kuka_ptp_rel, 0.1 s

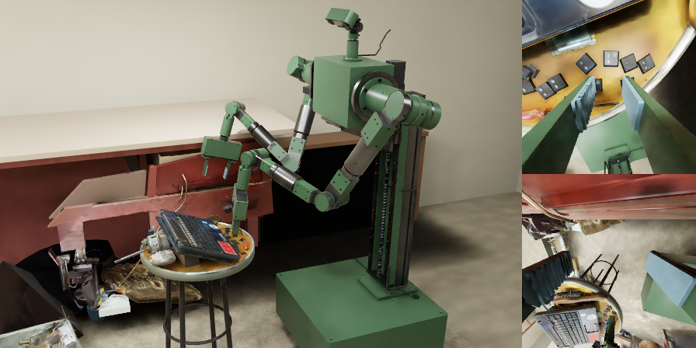R joints 115 -106 -57 -119 -20 117 47, 394 -398 128, 28 1 -96, -96 -3 -28, 86. L joints -108 -116 151 -73 1 94 -49, 406 -80 22, 14 -10 -98, -26 -96 6, 31. Camera 938 1681 909, -32 -88 -34, -94 34 0

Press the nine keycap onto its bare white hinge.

L: PTP_REL {A1 0.06, A2 0.20, A3 0.11, A4 0.08, A5 0.08, A6 0.16, A7 0.00}
L: GRIP(30.9)
